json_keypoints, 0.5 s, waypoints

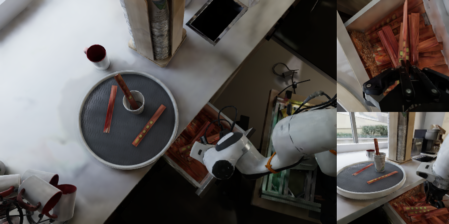R 392 96 -28, 12 -32 -94, -59 74 -33, 4. Camera 524 262 1131, 6 -23 -97, -97 -26 0
{"arm": {"points": [377.6, 134.5, 85.2, 399.4, 87.3, -23.6, 385.0, 105.5, -31.6]}}

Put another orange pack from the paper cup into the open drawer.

{"arm": {"points": [377.8, 136.9, 50.9, 400.6, 92.6, -58.7, 388.7, 107.3, -65.3]}}
